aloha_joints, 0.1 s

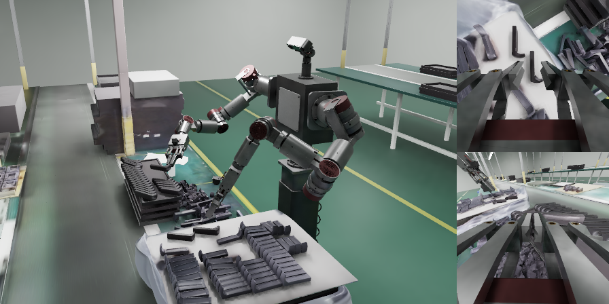R joints 139 -70 -104 -58 83 53 -50, 583 -64 190, 46 83 -31, 85 -51 -12, 5. L joints 28 43 -53 -90 -65 89 -13, 546 425 187, 41 -24 -88, -51 -86 0, 31. Camera 930 1680 888, -32 -88 -34, -94 34 0
[0.491, 0.746, -0.922, -1.563, -1.127, 1.553, -0.220, 0.37, 2.418, -1.224, -1.808, -1.010, 1.454, 0.926, -0.878, 0.06]

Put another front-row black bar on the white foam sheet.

[0.469, 0.758, -0.925, -1.553, -1.153, 1.567, -0.223, 0.39, 2.439, -1.260, -1.835, -1.058, 1.400, 0.927, -0.813, 0.00]
